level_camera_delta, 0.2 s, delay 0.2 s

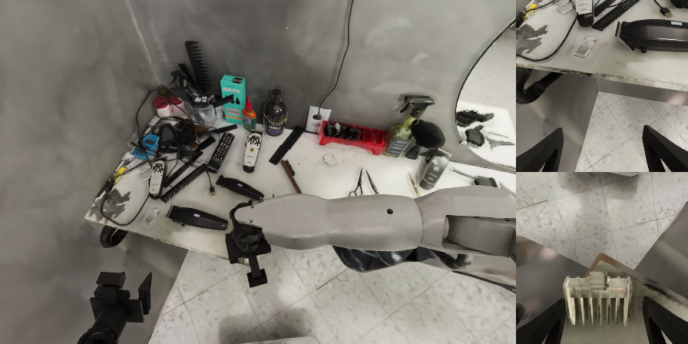R -27 709 216, 0 100 0, -97 0 -26, 61. L -299 655 138, 0 51 86, 100 7 -4, 64. Base. Head -5 56. Camera 726, 0 82 57, 100 0 0

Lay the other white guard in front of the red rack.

R501505497499500499475 L500500500500500500501 B500500500
